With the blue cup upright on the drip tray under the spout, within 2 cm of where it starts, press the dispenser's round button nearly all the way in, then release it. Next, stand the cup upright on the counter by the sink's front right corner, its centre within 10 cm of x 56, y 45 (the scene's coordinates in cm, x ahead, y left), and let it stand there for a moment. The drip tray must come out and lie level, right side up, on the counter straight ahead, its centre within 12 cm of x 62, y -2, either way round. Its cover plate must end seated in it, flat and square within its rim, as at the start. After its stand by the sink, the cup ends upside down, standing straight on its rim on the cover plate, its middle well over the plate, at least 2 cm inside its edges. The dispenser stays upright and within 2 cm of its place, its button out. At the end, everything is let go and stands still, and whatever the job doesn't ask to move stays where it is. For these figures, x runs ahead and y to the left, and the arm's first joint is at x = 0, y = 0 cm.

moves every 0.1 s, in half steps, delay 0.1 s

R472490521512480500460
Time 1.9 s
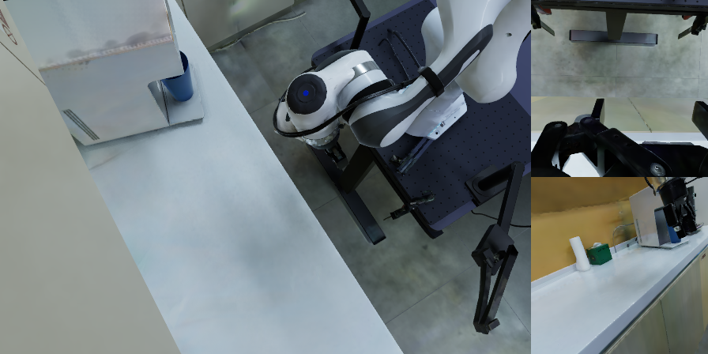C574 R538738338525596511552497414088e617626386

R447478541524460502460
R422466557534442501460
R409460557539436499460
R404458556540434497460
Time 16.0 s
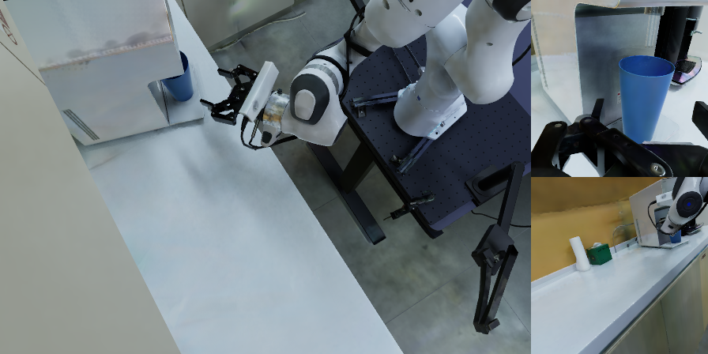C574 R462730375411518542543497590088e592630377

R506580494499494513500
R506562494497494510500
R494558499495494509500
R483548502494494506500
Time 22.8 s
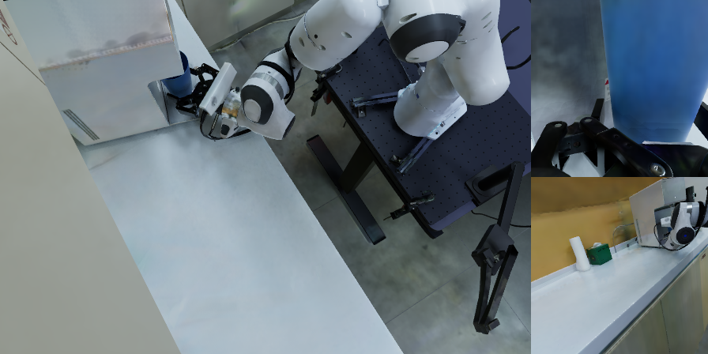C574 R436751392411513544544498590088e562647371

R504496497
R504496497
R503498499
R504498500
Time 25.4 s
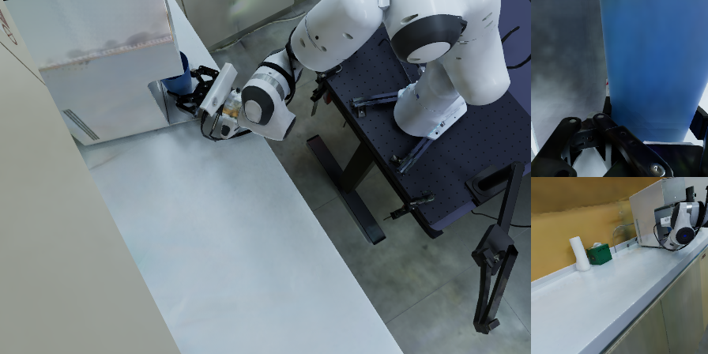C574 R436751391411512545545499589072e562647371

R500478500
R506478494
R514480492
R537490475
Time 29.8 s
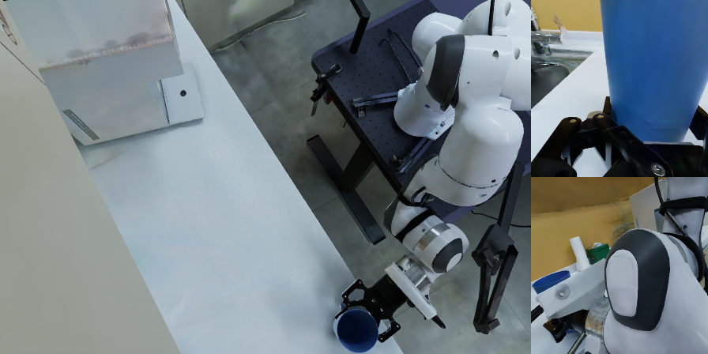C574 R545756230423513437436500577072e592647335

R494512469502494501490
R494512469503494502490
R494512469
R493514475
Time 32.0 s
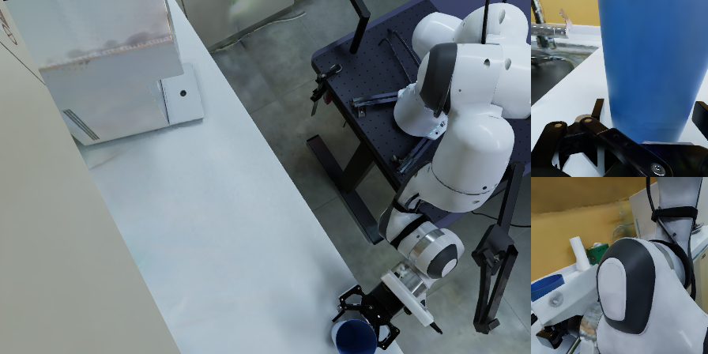C574 R544758226425514435434498575088e590650333

R499494502
R499496502
R511496513
R522492522
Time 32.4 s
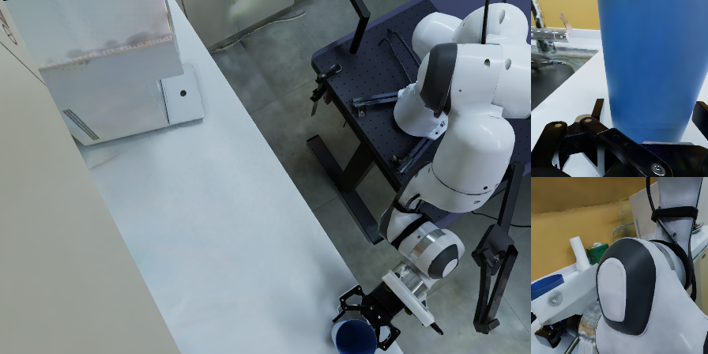C574 R544758226425512435435499576088e590650333

R544488541
R561480555
R574466589500504500466
R580454618501510498466
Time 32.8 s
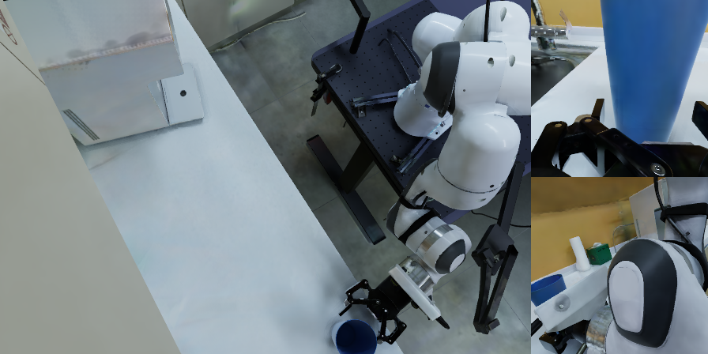C574 R549759231424513436436500577088e592648335

R527446644502526497466
R475440655503540495483
R426440656504550493500
R406444651503554490500
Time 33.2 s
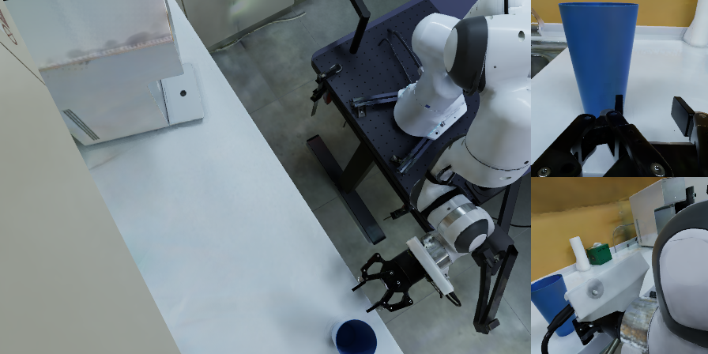C574 R553754251415516450449500586054e599640342

R396454648505554487500
R395464645506554485500
R393470642505552482500
R395474638504552484500
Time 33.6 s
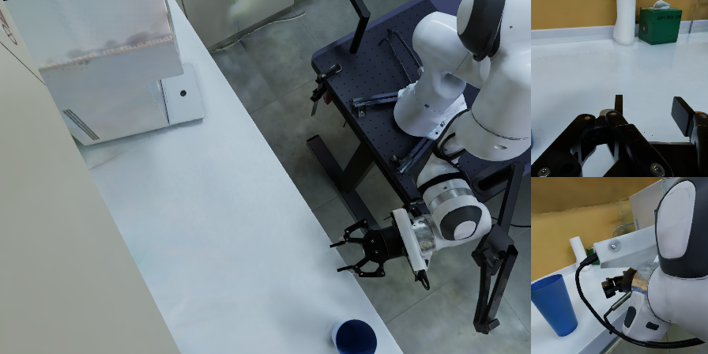C574 R537749275405521478478502598054e602634352

R392480635503550483500
R393484633501550482500
R392492627497548480500
R388496625495548481500
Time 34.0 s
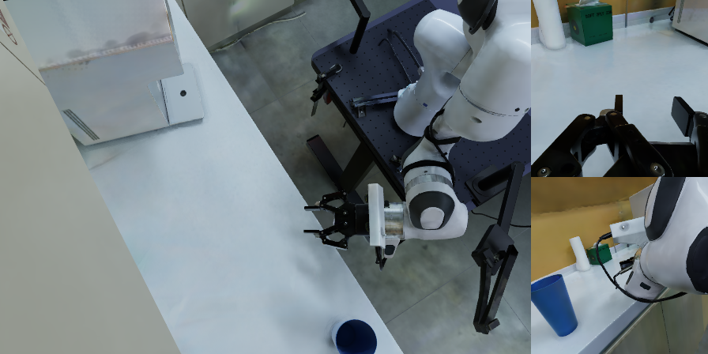C574 R520747298404527507508502600054e601632359

R385500619493546480500
R379502613492546482500
R376506607492544482500
R372508605490544481500
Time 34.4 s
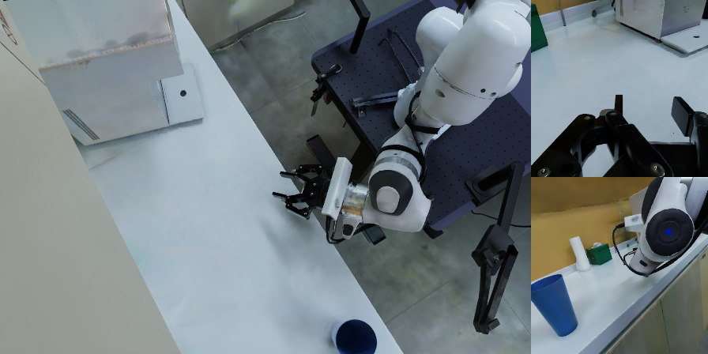C574 R504747320411533531535505594054e597631363

R371514604490546481500
R367520602490546481500
R364528600489546482500
R361532601489544482500
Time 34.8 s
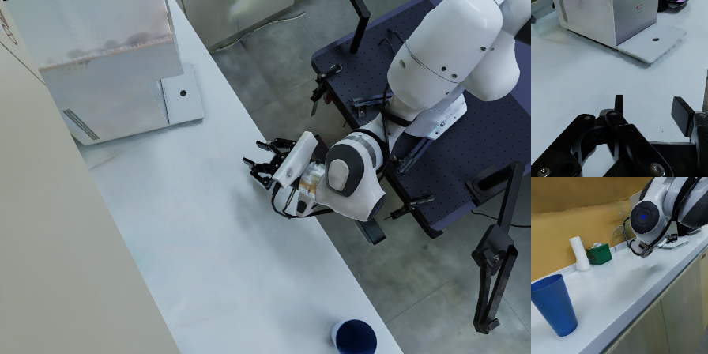C574 R487747341424540552559507581054e591632365

R365536601488542484500
R369538599490540485500
R381538594489536487500
R391536588490534490500
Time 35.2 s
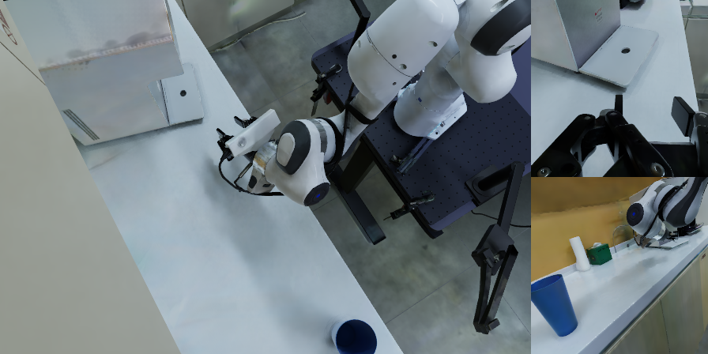C574 R472750361442547566578507563054e581637365

R406536578491528492500
R414534571491524495500
R426530559491518495500
R430526550493516496500
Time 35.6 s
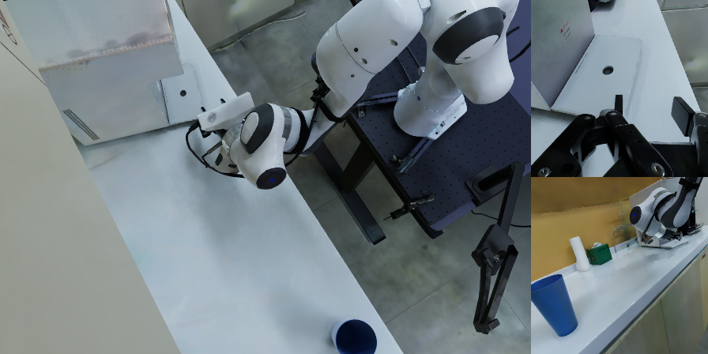C574 R463754376456551574588508547054e571642366

R437522538494510494500
R442518529494508494500
R452514512496502495500
R459508500
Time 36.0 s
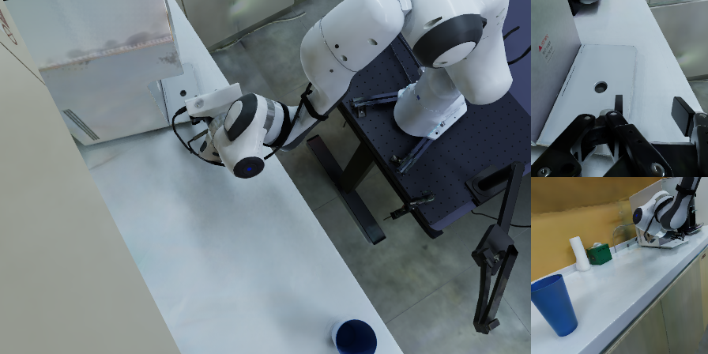C574 R458757384464553577592508538054e567645366

R465506492497494496500
R467504489497494496500
R469504490497494496500
R469504490497494496500
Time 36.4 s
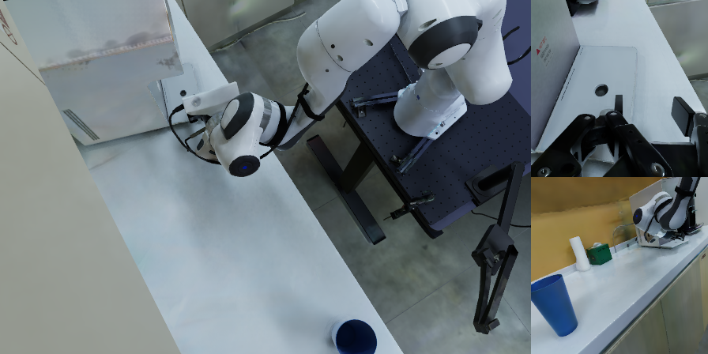C574 R457758385464553577592508537054e565646366

R472504493497494496500
R480504495
R489504499
hold
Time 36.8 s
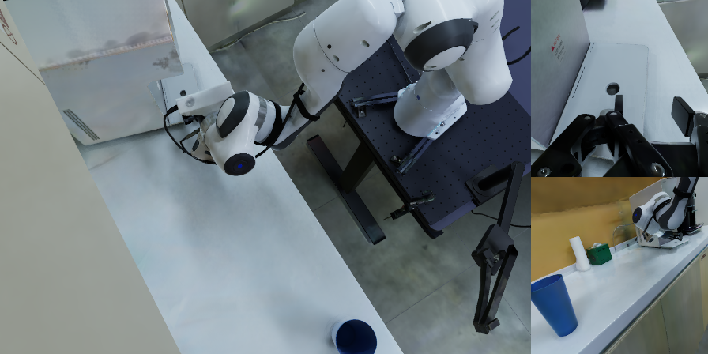C574 R454758384463555575592507539054e564647366

hold
R503498499
R503496499
R503496499
R503496499
R503496499
R503496499
R503496499
R503496499
R504496500
R503496502
R503496502
R503496502
R504496500
R504498500
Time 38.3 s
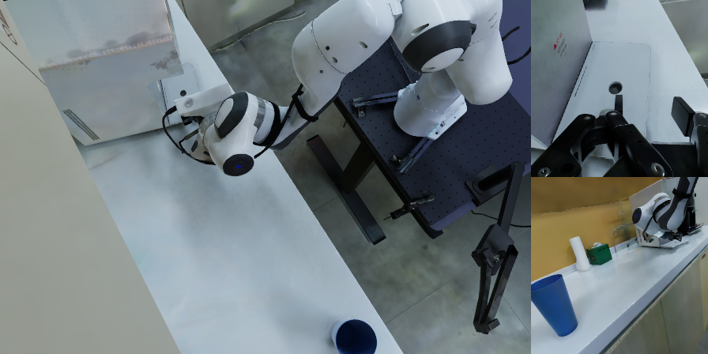C574 R453758383463555575591507540054e564647366

R504498500
R504500500
R504500500
R504500500
R493504521
R482506536
R479506537
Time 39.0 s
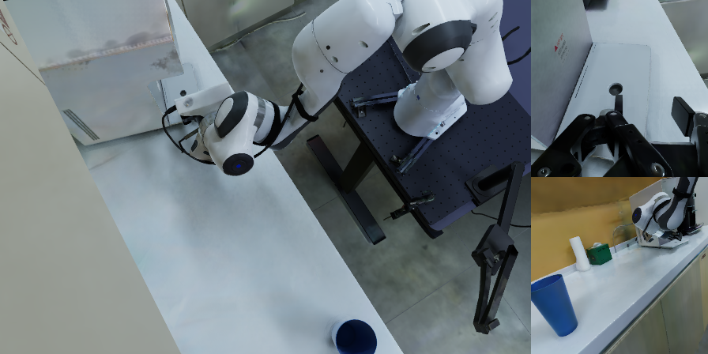C574 R453758384463555575592507539054e564647366

R472510537
R470512533
R466512532
R465514529
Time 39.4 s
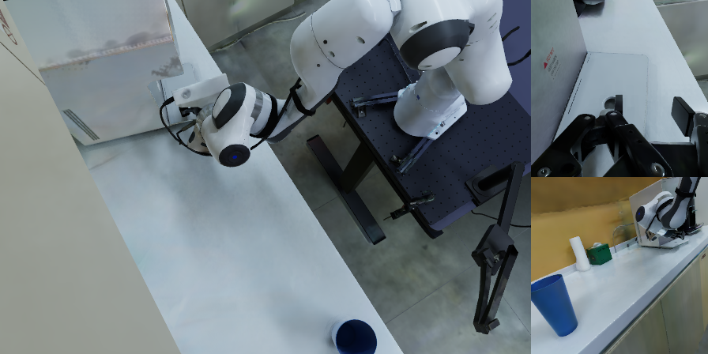C574 R452758389464555575592507538054e563647367

R465512522
R465516517
R464520514
R463526513
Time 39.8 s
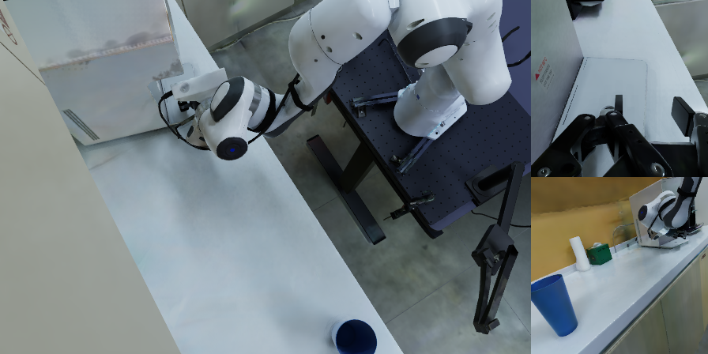C574 R451758392465556575592507538054e563647368

R463530513
R463528513
R462522511503496504500
R464518507503496504500
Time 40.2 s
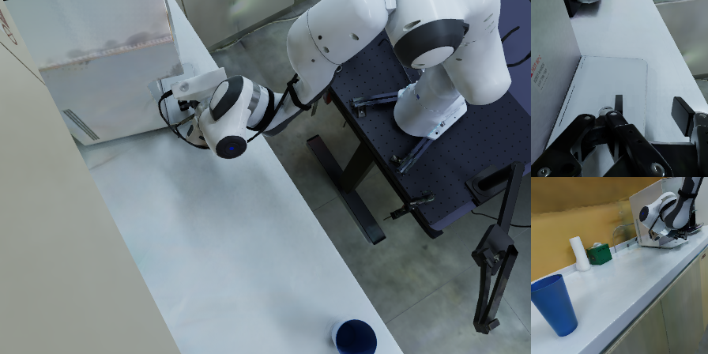C574 R451760394465556575592506538054e562648368

R465514505503496504500
R466514504503496504500
R468514505503496504500
R472514505
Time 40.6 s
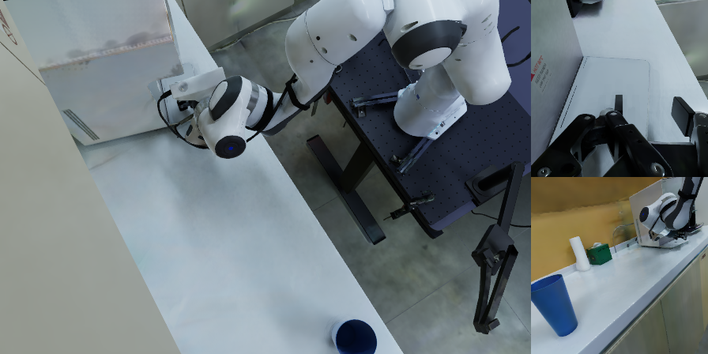C574 R449760394465556575592506539054e561649368

R480514503
R489508499
R496502495
R501496494
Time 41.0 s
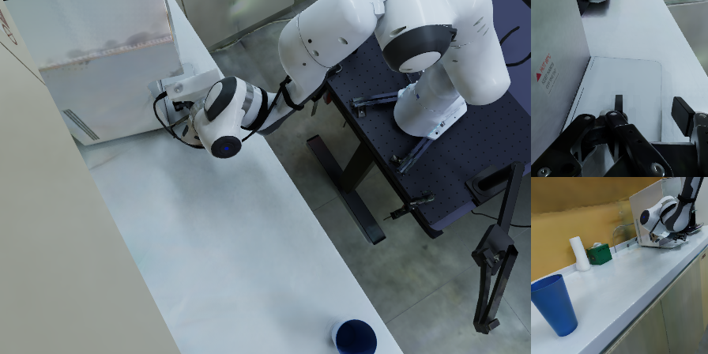C574 R446762395463555575591506540054e559651368

R506494497
R507494499
R508494502
R507494504
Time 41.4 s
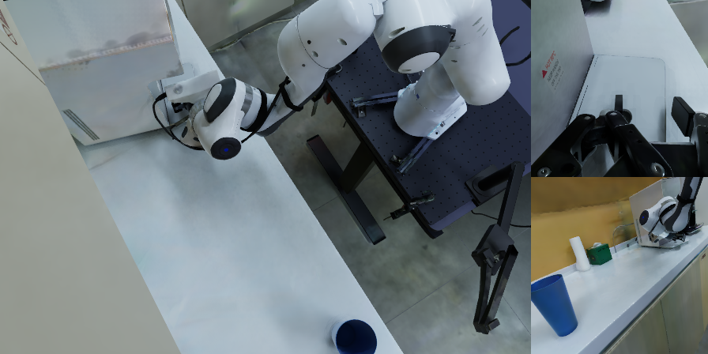C574 R445763394463555575591507540054e558651368

R508494502
R508494502
R508494502
R508494502
R508494502
R508496502
R508498502
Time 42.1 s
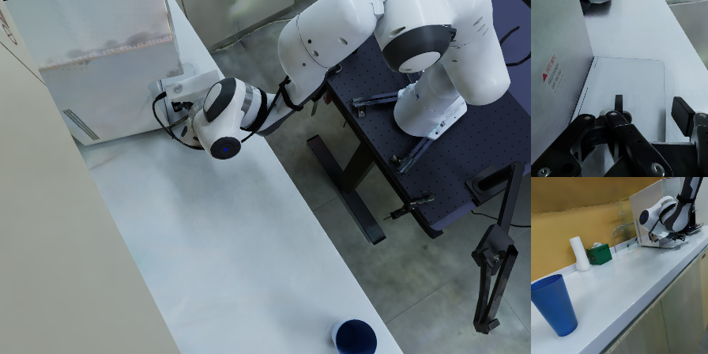C574 R446762394463555575592508540054e558651368

R506500501
R504500500
hold
hold
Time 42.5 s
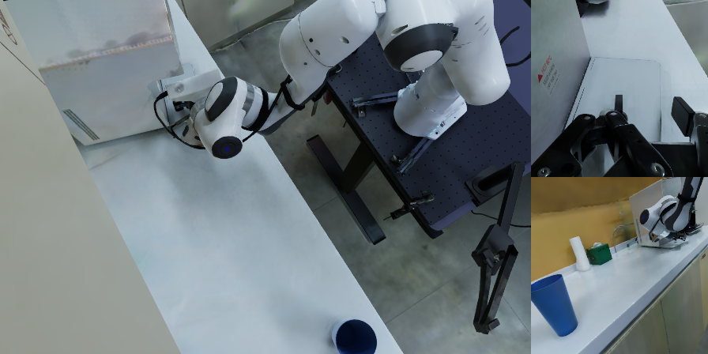C574 R447762395463555575592507539054e559651369

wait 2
R497506498
R496512495
R497516498
R497520498
R496524500
R494526499
R492528498
